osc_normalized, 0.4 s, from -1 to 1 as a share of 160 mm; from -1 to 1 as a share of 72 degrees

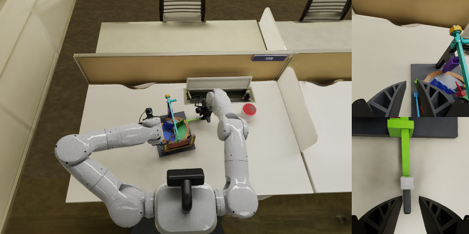R 578 -168 30, 7 23 -97, 98 19 11, 25. L 447 149 254, 63 12 -77, 21 -98 1, 26. Camera -106 45 1272, 48 -3 -87, -4 -100 1

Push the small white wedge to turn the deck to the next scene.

[-0.002, -0.005, 0.043, 0.003, -0.005, 0.017, 0.30, 0.000, 0.000, 0.000, 0.000, 0.000, 0.000, 0.41]
